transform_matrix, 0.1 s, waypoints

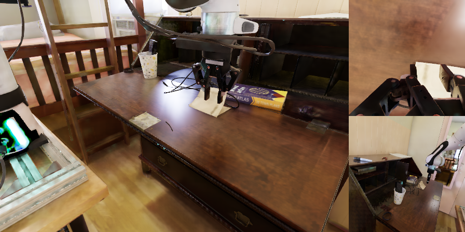R 425 -366 61, 0 -1 -100, -8 100 -1, 34. Camera -34 -629 284, 65 59 -48, 67 -75 -2
matrix: -0.997 -0.080 0.001 0.425 -0.080 0.997 -0.012 -0.366 0.000 -0.012 -1.000 0.061; gripper: 0.034

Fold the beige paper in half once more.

matrix: -1.000 0.002 0.005 0.433 0.002 1.000 -0.001 -0.373 -0.005 -0.001 -1.000 0.051
